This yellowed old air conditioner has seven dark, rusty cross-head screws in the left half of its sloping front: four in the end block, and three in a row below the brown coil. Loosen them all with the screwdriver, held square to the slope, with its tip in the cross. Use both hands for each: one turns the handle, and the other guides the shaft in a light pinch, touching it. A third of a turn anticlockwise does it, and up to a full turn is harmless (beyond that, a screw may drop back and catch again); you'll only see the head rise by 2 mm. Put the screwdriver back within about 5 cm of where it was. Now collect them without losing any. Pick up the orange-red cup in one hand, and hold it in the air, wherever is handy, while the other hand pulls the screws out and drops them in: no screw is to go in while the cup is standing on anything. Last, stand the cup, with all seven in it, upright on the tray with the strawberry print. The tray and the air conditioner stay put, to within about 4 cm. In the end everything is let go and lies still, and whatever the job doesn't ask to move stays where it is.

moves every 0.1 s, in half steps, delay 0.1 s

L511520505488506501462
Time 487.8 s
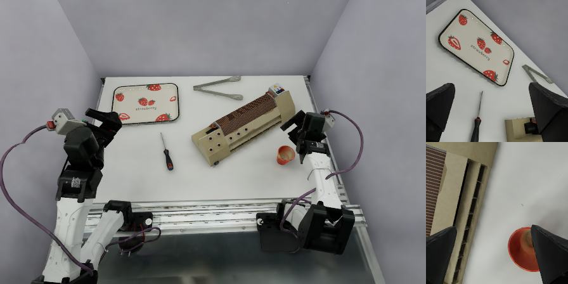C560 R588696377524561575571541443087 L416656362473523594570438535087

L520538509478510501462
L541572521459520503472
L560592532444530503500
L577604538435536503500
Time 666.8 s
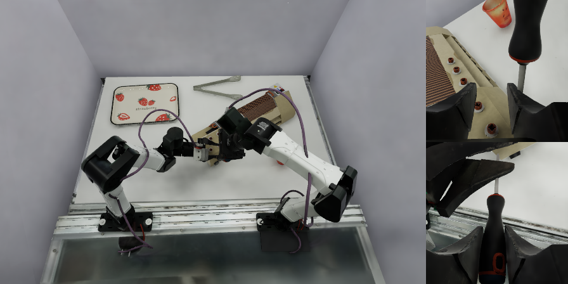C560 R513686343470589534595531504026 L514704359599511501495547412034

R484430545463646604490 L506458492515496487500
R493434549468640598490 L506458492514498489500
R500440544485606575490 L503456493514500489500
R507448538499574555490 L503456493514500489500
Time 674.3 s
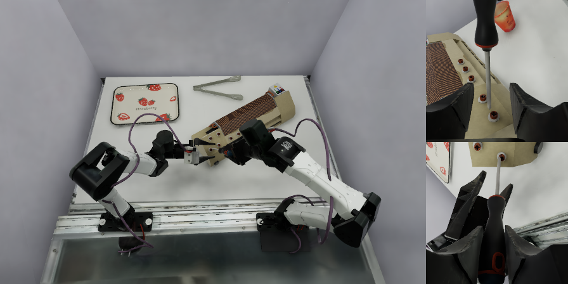C560 R516681348464577553542564436026 L508699356600506502499552415040

R492512494503500503490 L505498503500496500500
R495516497 L513500501
R497518501 L519500502
R498516499 L525500498500500500500
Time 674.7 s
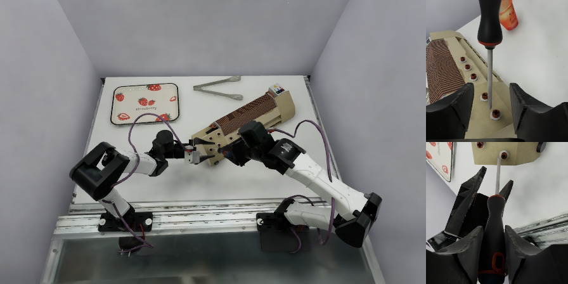C560 R516681348463576554542565437026 L508699358600506505501552415040

R498512499499502502490 L527500495
R498510499 L519498491500504500500
R498508499 L510498492
R498508499 L505498494
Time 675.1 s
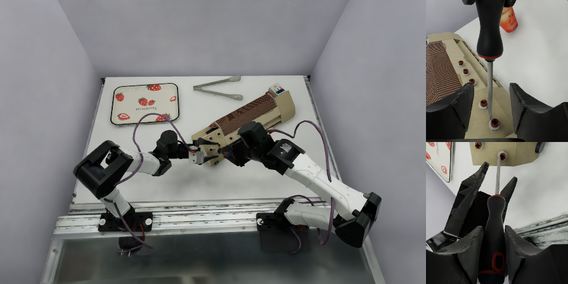C560 R516682348463576554542565437026 L511700357600506504500552415040

R498508499 L503500493
R498508499 L503500495
R498506499 L503500493
L503500493
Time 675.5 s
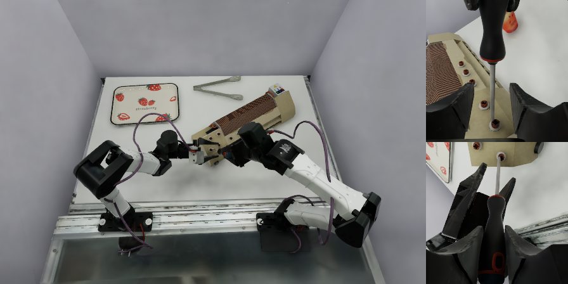C560 R516683348464576553542565436026 L511700357600506504500552415040

L503500495
hold
hold
hold
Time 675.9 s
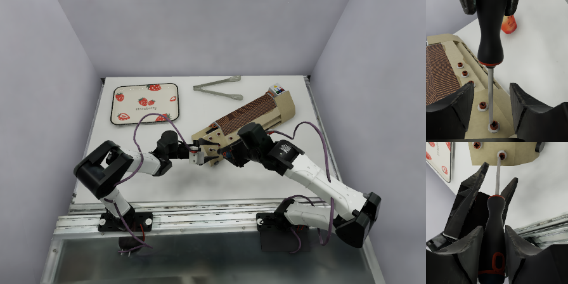C560 R515683348463576554541565436026 L512700357600506503500552415040

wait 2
R503504499 L499502497500502500495
R502506496 L500504496500502500495
R503506495 L500504496500502500495
R502504496 L500504496500502500495
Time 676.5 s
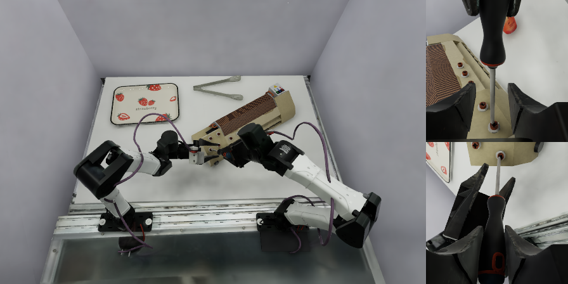C560 R515684347463576553541565436026 L512700357600506503500552415036

L500504496500502500495
L500504496500502500495
L500504496500502500495
L500504496500502500495
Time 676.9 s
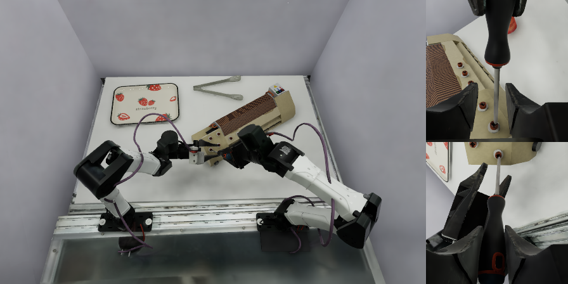C560 R515684346463576553541565436026 L512700357600506503500552415030

L500502496500502500495
L500500496500502500495
L499500497500502500495
L499500497500500500495
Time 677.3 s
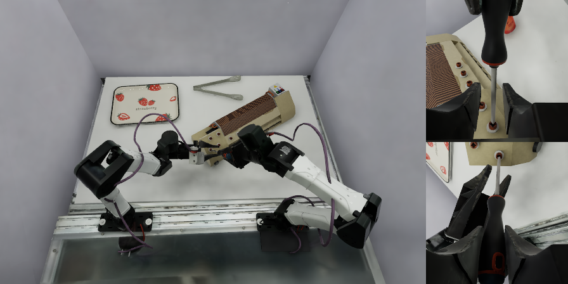C560 R515684347463576554541565436026 L512700356600506503499552415023

L499500497500500500495
L498500499500500500495
L498500499500500500495
L498500499500500500495
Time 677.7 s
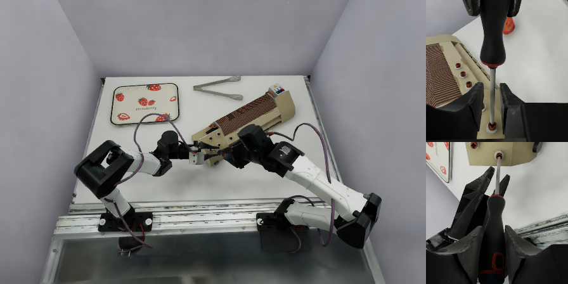C560 R515684347463576554541565436026 L512700356600506502499552415016

hold
hold
hold
hold
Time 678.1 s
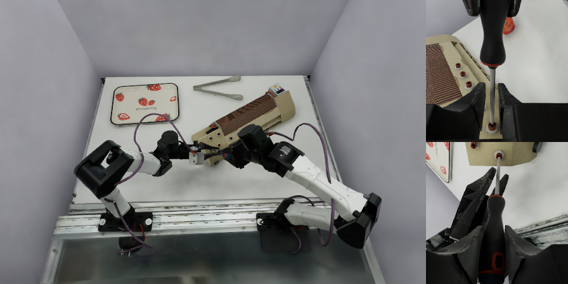C560 R515684347463576554541565436026 L512700356600506502498552415012

hold
L500500500500500500495
L499500502501500498495
L499498502501500498495
L500500500500500500495
L500500500500500500495
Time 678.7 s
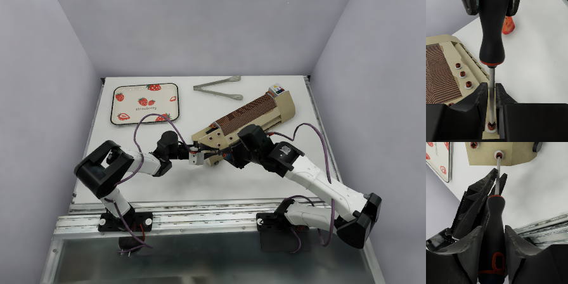C560 R515684347463576554541565436026 L512700356600506502499552415006

L500500500500500500495
L499500502498498499508
hold
hold
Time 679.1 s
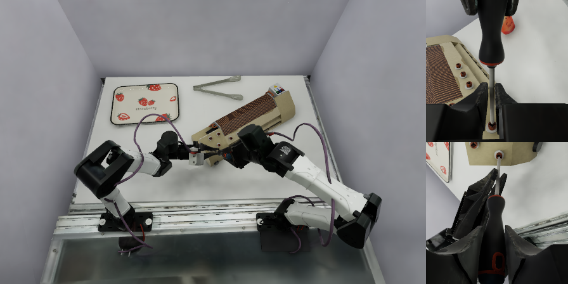C560 R515684347463576554541565436026 L512700356600506502498553415006

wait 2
R499502502 L498502504
R499504502 L498504504
R498504504 L498504504
R498508504 L498506504
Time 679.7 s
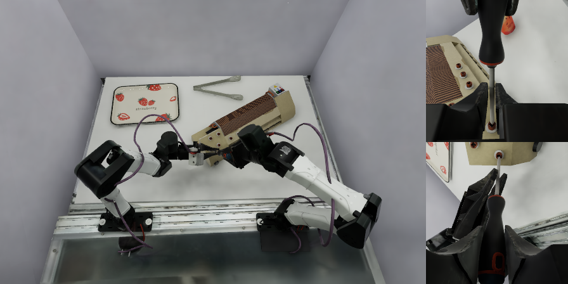C560 R515684347463576554541565436026 L512700356600506502499553415006

R497508505 L498508504
R497510505 L498508504
R497508507 L499504502
R497508507 L499504502
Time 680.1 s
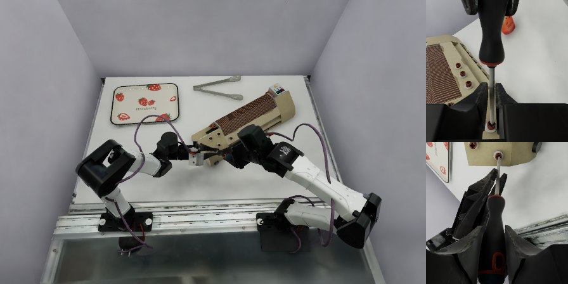C560 R515685347463576554541565436026 L512701356600505502499553415006

R495506506 L499504502
R496506505
R496506505
R495506506
R496506505
R496506505
R497504503
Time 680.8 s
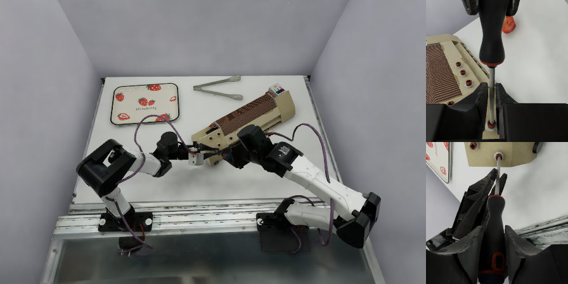C560 R515685347463576554541565436026 L511701356600505503499553415007

R497504503
R497502501
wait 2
R497500503
R497502503
R496504500503494497490
R497504497505488494490
R501508494512470484490
R506510492519454473490
R507512490525436461490 L501500498499502502508
